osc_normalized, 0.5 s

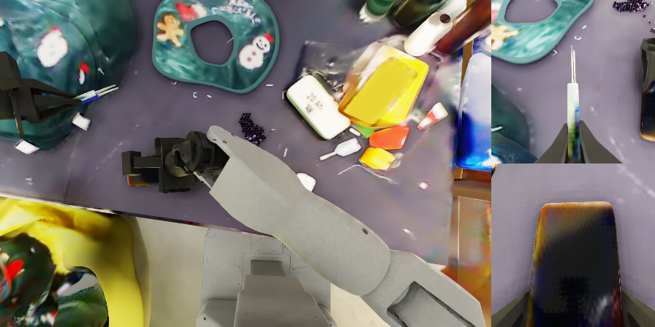R 367 270 15, -8 64 -77, 99 12 0, 70. L 484 407 134, 29 -70 -65, -92 -38 0, 9. Camera 313 63 583, 12 3 -99, 2 -100 -3

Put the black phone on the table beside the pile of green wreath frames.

[0.010, 0.008, 0.018, 0.011, -0.014, 0.000, -1.00, 0.000, 0.000, 0.000, 0.000, 0.000, 0.000, 1.00]
